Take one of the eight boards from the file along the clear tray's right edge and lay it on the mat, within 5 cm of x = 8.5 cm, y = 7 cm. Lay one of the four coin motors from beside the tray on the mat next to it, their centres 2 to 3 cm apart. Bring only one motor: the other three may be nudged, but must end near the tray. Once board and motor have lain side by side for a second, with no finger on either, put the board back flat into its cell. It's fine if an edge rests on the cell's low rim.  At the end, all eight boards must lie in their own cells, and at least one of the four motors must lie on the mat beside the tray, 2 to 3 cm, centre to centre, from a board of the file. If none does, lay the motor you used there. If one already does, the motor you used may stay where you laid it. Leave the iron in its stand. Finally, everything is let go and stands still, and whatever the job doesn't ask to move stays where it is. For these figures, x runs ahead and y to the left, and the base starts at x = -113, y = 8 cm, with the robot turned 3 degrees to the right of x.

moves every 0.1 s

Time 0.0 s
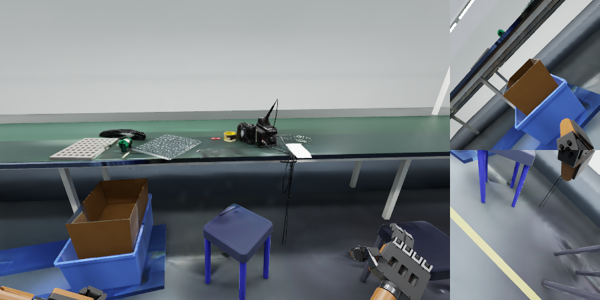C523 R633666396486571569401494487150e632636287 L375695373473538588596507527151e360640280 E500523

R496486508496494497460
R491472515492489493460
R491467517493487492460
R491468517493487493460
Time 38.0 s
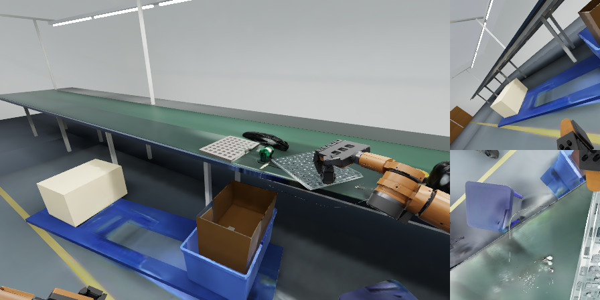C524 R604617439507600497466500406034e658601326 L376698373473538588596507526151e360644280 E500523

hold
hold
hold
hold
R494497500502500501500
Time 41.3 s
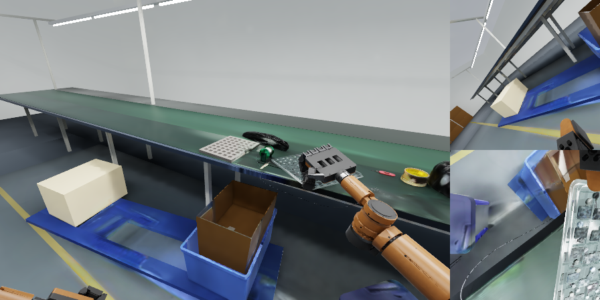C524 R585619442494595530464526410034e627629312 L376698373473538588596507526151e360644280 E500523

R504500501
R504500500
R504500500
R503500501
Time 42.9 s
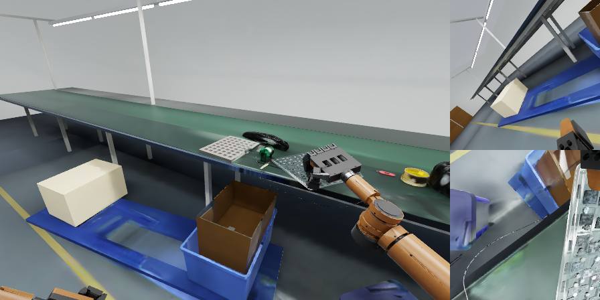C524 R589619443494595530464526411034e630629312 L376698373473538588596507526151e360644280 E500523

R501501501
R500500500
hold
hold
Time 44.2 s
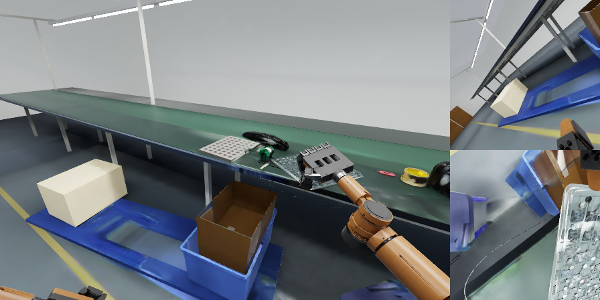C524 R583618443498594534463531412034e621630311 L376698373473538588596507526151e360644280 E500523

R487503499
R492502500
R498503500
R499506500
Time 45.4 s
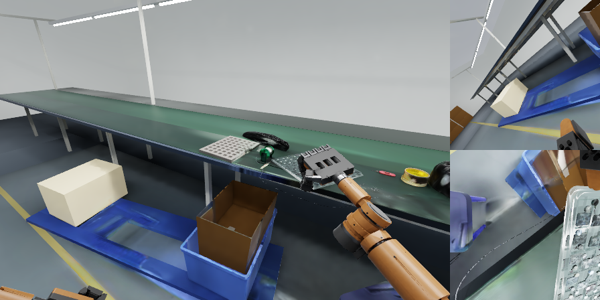C524 R585620444498594534463531412034e613631310 L376698373473538588596507526151e360644280 E500523

R505500501
R505500501
R504500501
R503500500
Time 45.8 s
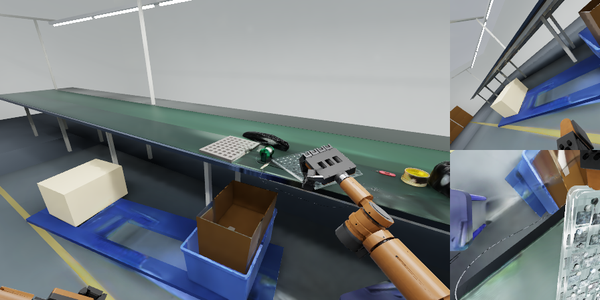C524 R586620444498594534463531412034e615631310 L376698373473538588596507526151e360644280 E500523

R503500500
R503500501
R503500501
R503500500
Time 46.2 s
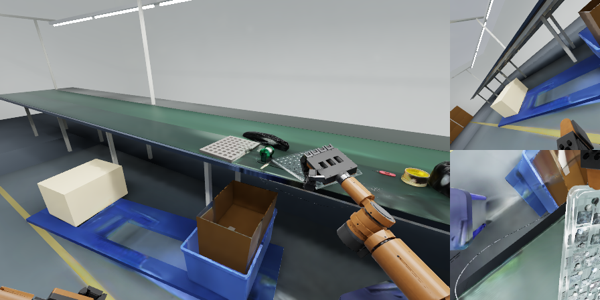C524 R588620444498594534463531412034e616631310 L376698373473538588596507526151e360644280 E500523

R502500500
R502500500
R503500501
R503500501
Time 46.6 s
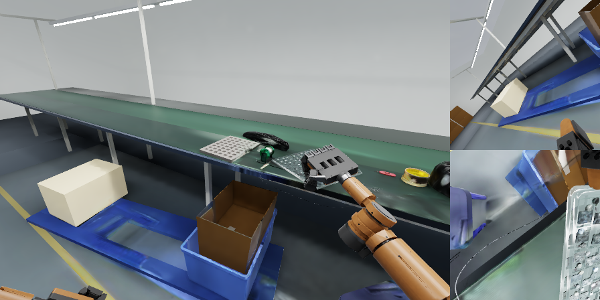C524 R589620444498594534463531412034e617631310 L376698373473538588596507526151e360644280 E500523

R503500500
R502500500
R502500500
R503499500
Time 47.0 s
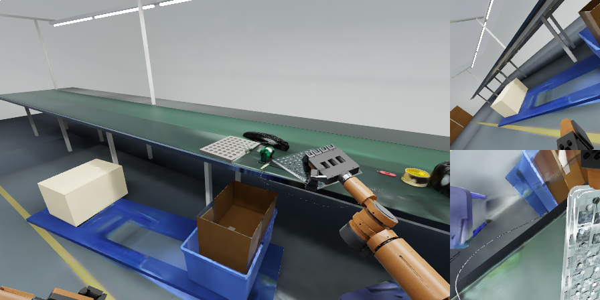C524 R590620444498594534463531412034e618631310 L376698373473538588596507526151e360644280 E500523

R502499501
Re495500501
hold
R497500499
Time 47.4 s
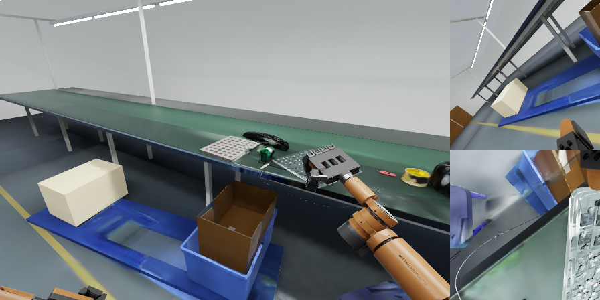C524 R590620445498594534463531412034e617631310 L376698373473538588596507526151e360644280 E500523

hold
hold
hold
hold
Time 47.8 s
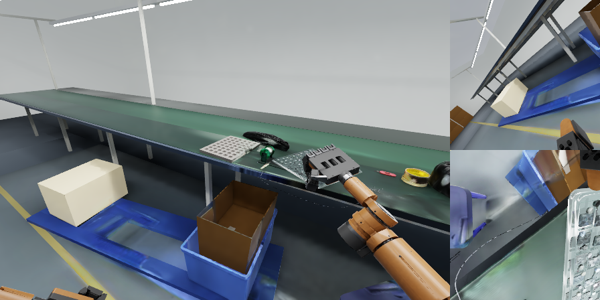C524 R590620444498594534463531412034e618631311 L376698373473538588596507526151e360644280 E500523

R499494499
R497488499
R504491500498499498500
R511495501496499498500
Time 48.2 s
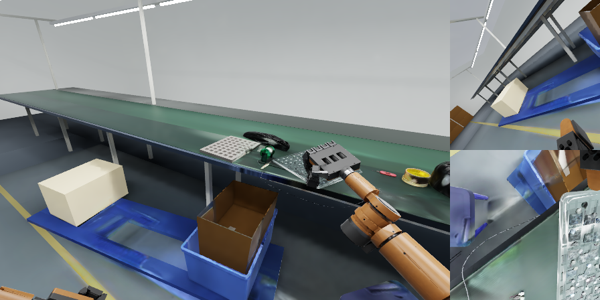C524 R590617444497595531464528411034e626628313 L376698373473538588596507526151e360644280 E500523

R513497501497499497500
R512498501496499497500
R514499501495499498500
R515499501495499497500
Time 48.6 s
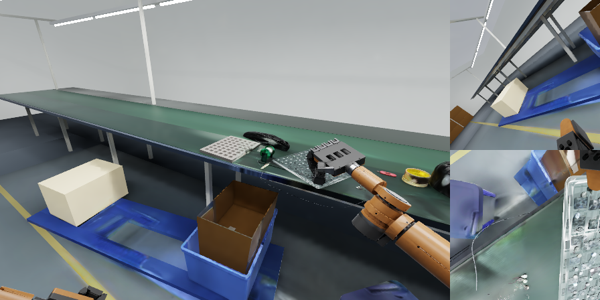C524 R596616445500597524466523409034e641622317 L376698373473538588596507526151e360644280 E500523

R515499501494499497500
R515499502495498497500
R515500502496498498500
R514500502495499498500
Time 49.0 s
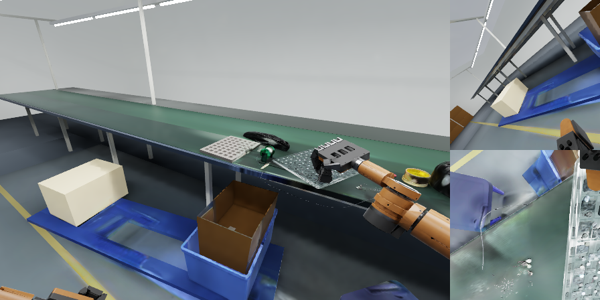C524 R602616445502599516469516406034e652613321 L376698373473538588596507526151e360644280 E500523

R513500501496499498500
R512500501497499498500
R506500501
R506500501498500499500
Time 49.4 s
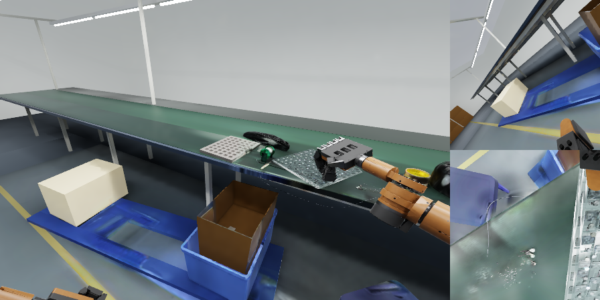C524 R606617445504599512471512405034e658607323 L376698373473538588596507526151e360644280 E500523

R508501501496499499500
R509500501497499499500e512482504
R508500501498500498500
R507501501497500498500
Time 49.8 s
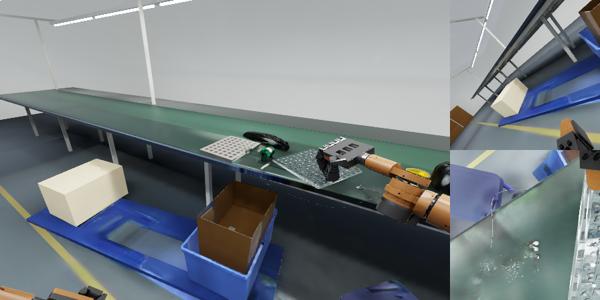C524 R609617446505600507471508405034e662600324 L376698373473538588596507526151e360644280 E500523

R506501501
R505501501498499499500
R504501500
R505499500499500499500
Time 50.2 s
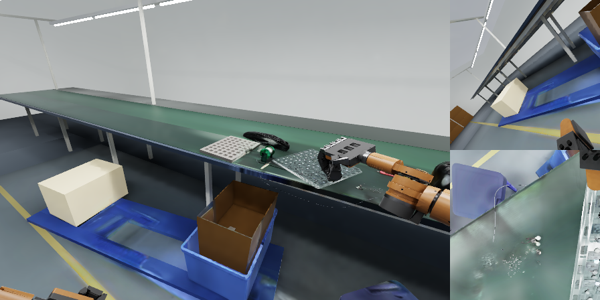C524 R611617446506600504472506404034e664596325 L376698373473538588596507526151e360644280 E500523

R502500500
R502501501
R503501500499499500500
R503501500498499500500
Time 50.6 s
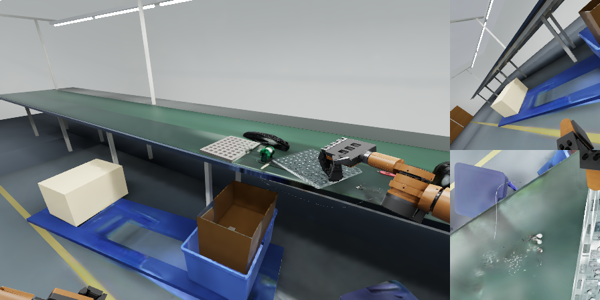C524 R612618446506600503473504404034e665595325 L376698373473538588596507526151e360644280 E500523

R503501501
R502501501499500499500
R502500500
R502500500
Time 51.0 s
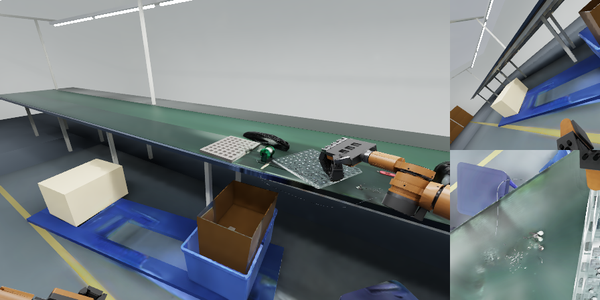C524 R613618446507600501473503404034e666592325 L376698373473538588596507526151e360644280 E500523

R502501500499500500500
R502501500
R502500500499499499500
R502501500
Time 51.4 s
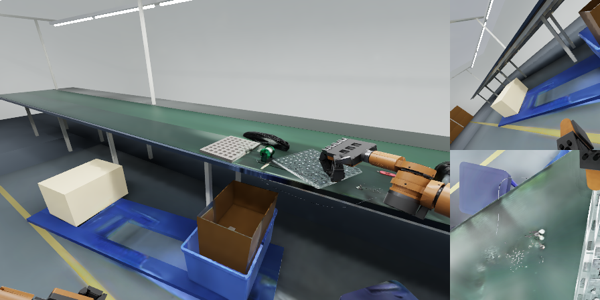C524 R614618446508600500474502404034e667591326 L376698373473538588596507526151e360644280 E500523

R502500501e498501501
R502501501499500500500
R501501500
hold
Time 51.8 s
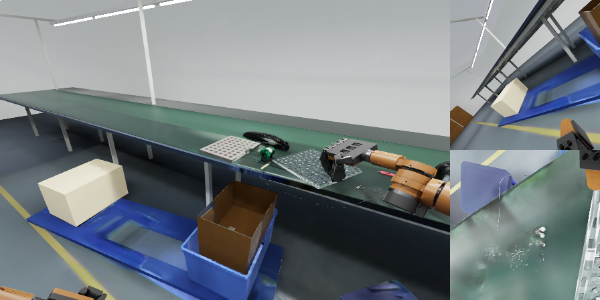C524 R615618446508600499474501404034e667590326 L376698373473538588596507526151e360644280 E500523

hold
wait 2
R500502499
R500502498
R500502498
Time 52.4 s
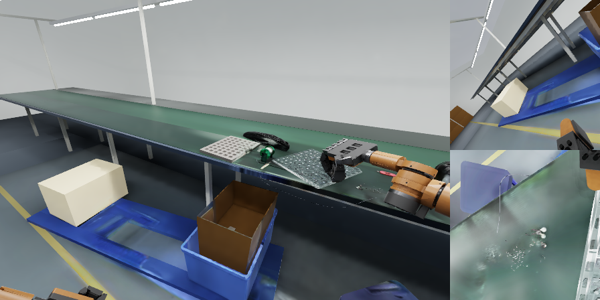C524 R615619446508600499474501403034e667591326 L376698373473538588596507526151e360644280 E500523

R501502499
R501502499
R500502499
R499502499
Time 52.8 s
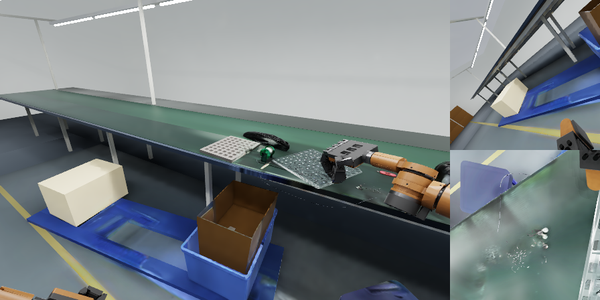C524 R615620445508600499474501403034e667592325 L376698373473538588596507526151e360644280 E500523

R499502499
R500502499
R500502499
R499502499
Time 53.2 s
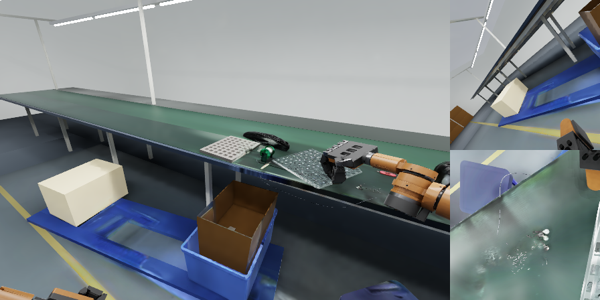C524 R615621445508600499474501403034e667592325 L376698373473538588596507526151e360644280 E500523

R499502499
hold
R499500500
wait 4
R499500499
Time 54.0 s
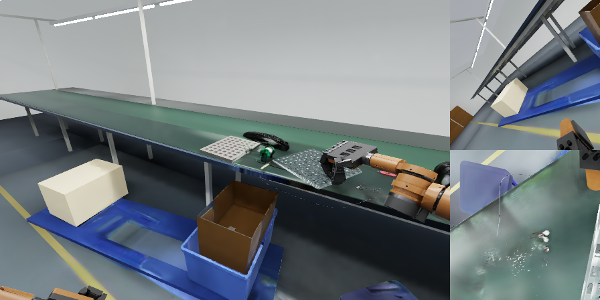C524 R615621445508600499474501403034e667593325 L376698373473538588596507526151e360644280 E500523

hold
R498498499
R498496499
R498495499
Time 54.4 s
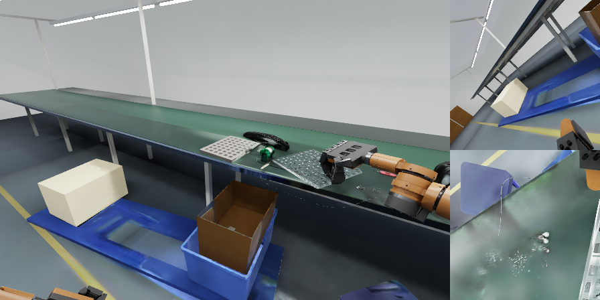C524 R614620444508600499474501403034e667592325 L376698373473538588596507526151e360644280 E500523

R498495499
R497495499
R497495498
R498497499
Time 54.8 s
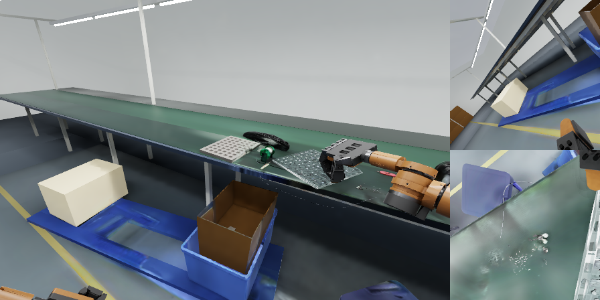C524 R613618444508600499474501403034e667591325 L376698373473538588596507526151e360644280 E500523

R499499499
hold
hold
hold
hold
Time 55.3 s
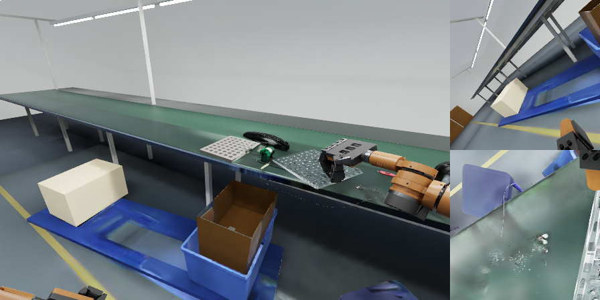C524 R613618444508600499474501403034e667591325 L376698373473538588596507526151e360644280 E500523

hold
hold
hold
hold
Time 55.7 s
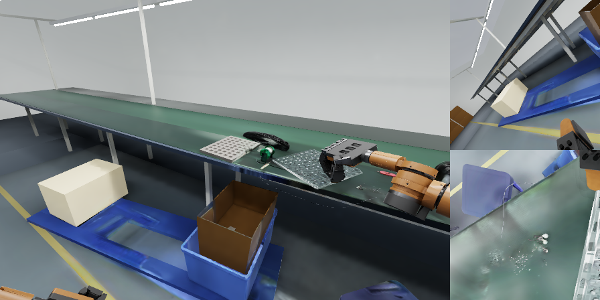C524 R613618444508600499474501403034e667591325 L376698373473538588596507526151e360644280 E500523

hold
hold
hold
hold
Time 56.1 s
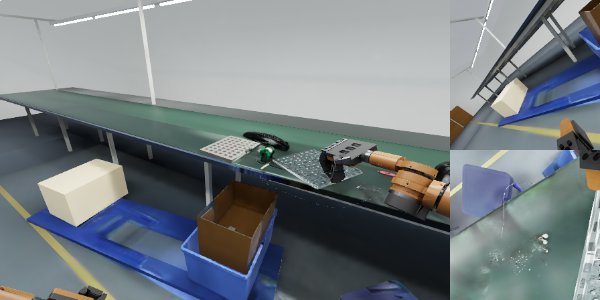C524 R613618444508600499474501403034e667591325 L376698373473538588596507526151e360644280 E500523

hold
hold
hold
hold
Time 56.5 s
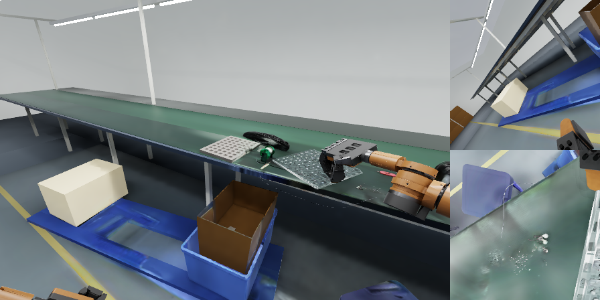C524 R613618444508600499474501403034e667591325 L376698373473538588596507526151e360644280 E500523

hold
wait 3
R499500500
R499499500
R499499499
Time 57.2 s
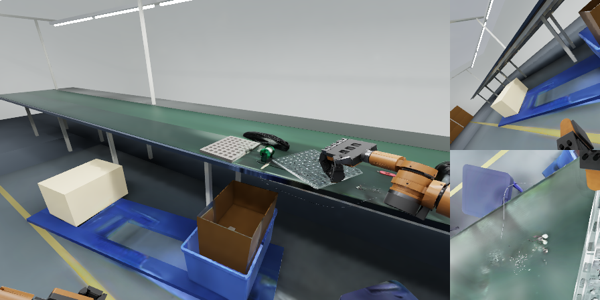C524 R612618444508600499474501403034e667591325 L376698373473538588596507526151e360644280 E500523

hold
hold
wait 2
R499499500
hold
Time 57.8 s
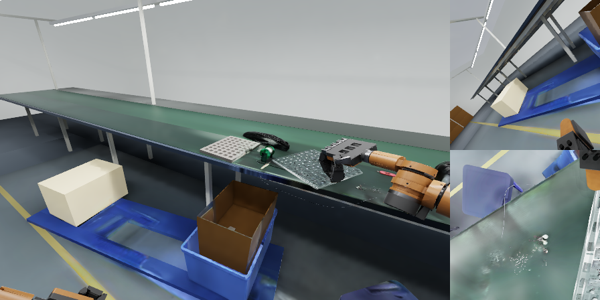C524 R612618443508600499474501404034e667591325 L376698373473538588596507526151e360644280 E500523

R499499500
R498499499
hold
hold
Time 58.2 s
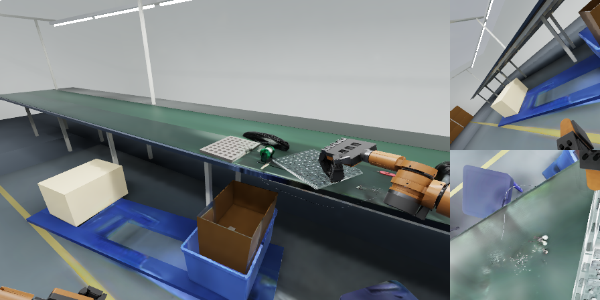C524 R612617443508600499474501403034e667591325 L376698373473538588596507526151e360644280 E500523

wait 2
R501501501
R502502501
R502504501
R502505501
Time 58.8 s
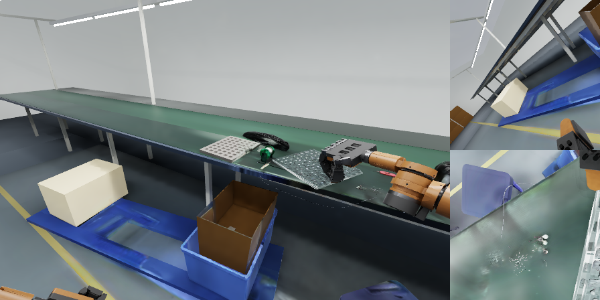C524 R612618444508600499474501403034e667592325 L376698373473538588596507526151e360644280 E500523

R502505501
R502505501
R502503501
R502500501
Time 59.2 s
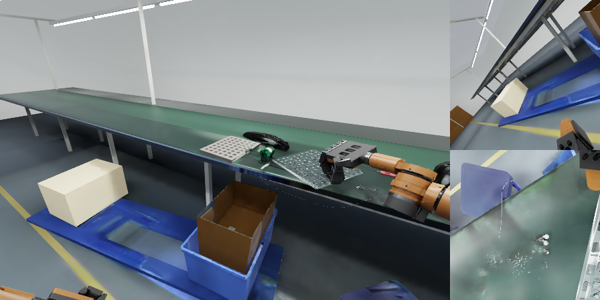C524 R613620444508600499474501403034e667593325 L376698373473538588596507526151e360644280 E500523

R500497499499501500500
R497496497500503500500
R495498497e495509500
R494502496
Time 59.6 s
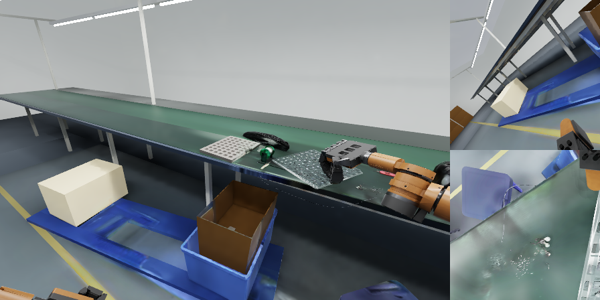C524 R612619443508600499471501404034e666594325 L376698373473538588596507526151e360644280 E500523

R497501497
R499502499
R500504500
R500503501
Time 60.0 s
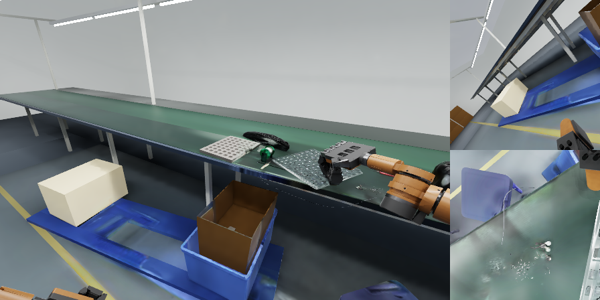C524 R611620442508600499471501404034e666595324 L376698373473538588596507526151e360644280 E500523

R499501502
R499500502
R499500503
R499498502
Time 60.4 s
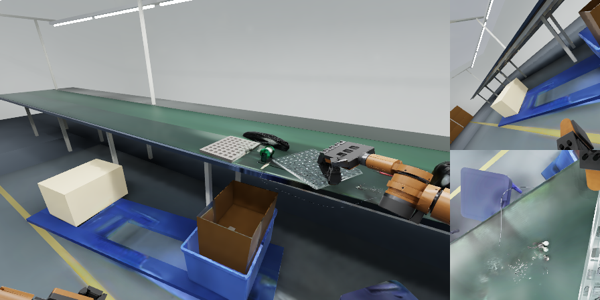C524 R611620443508600499471501404034e665595325 L376698373473538588596507526151e360644280 E500523

R500495500
R502496500
R503498500
R502500500
